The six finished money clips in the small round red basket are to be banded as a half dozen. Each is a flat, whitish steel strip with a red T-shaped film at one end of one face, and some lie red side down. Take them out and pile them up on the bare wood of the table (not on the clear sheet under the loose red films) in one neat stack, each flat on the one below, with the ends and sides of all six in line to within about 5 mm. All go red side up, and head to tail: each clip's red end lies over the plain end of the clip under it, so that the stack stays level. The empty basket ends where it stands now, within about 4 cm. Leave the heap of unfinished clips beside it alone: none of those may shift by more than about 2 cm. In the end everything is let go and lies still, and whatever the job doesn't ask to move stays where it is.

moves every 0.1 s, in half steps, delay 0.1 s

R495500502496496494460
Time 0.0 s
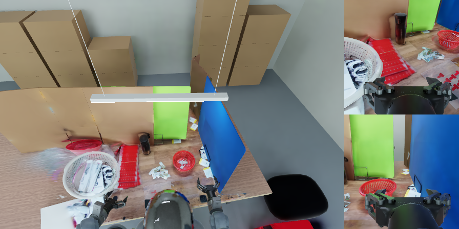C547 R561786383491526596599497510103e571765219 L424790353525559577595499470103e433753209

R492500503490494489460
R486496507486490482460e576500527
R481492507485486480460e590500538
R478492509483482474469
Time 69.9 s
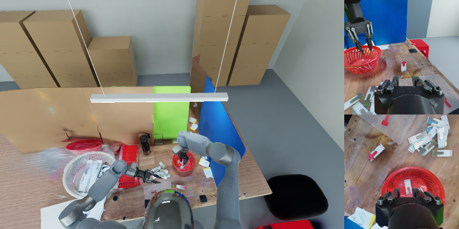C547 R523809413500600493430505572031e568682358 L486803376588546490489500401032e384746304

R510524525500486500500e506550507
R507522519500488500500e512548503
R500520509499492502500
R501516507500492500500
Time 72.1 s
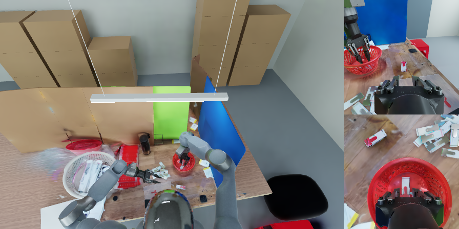C547 R524822416496599488421505561031e570703359 L486803376588546490489500401032e384746304

R500506500
R501508503e505518498
R502510501e505522498
R499510497
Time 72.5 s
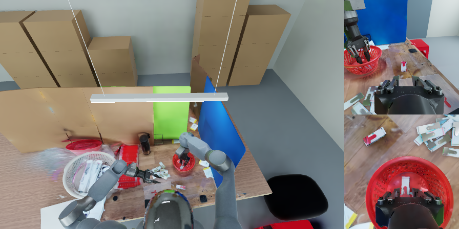C547 R524824416496599488420505560031e570705358 L486803376588546490489500401032e384746304

R502504501
R500500500
R500500500
hold
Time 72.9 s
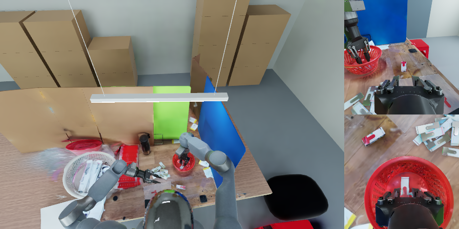C547 R524824416496599488421505561031e570707358 L486803376588546490489500401032e384746304

hold
hold
R501502498
R501502498500500500469
R501502498500500500469
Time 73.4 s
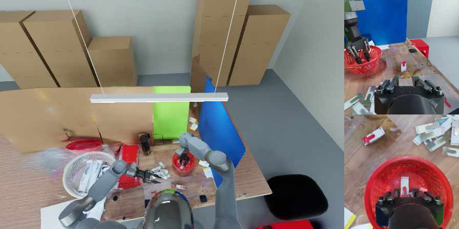C547 R524824416496599488421505561021e570707358 L486803376588546490489500401032e384746304

R500502500500500500480
R500502500500500500480
R500502500500500500480
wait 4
R504472497497492492490
R505444494494486484490
R504424497492480479490
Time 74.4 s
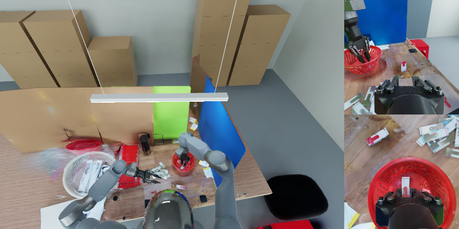C547 R525820415503599485418511556021e567705359 L486803376588546490489500401032e384746304

R507422494491476476490
R513424491492472474490
R518422486493470477490
R518420475498468481490
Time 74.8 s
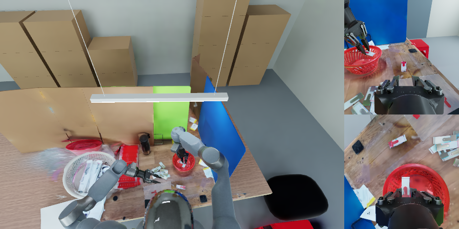C547 R527807412521596481413528541021e561698360 L486803376588546490489500401032e384746304

R522418468500466482490
R522422462501462487490
R519430460505460494490
R515442458505460498490e536400475
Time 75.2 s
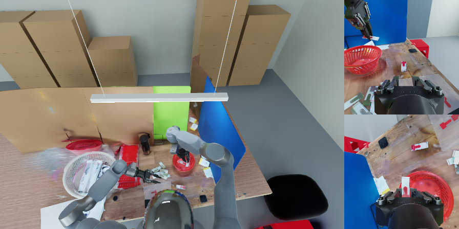C547 R533790405536593491409537517021e566682358 L486803376588546490489500401032e384746304

R509452458506458501490e530404470
R510462460506458501490
R508470460503460504490
R499482460501460507490
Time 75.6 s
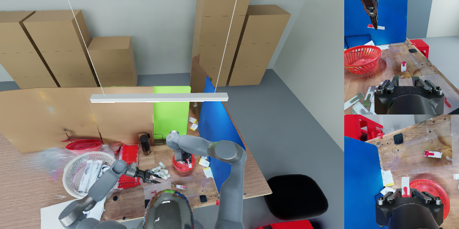C547 R535783398535593505407535491021e574668353 L486803376588546490489500401032e384746304

R494486466501460507490
R490494464499460506490e536478479
R487498467498460508490e535484481
R490504469497460507490
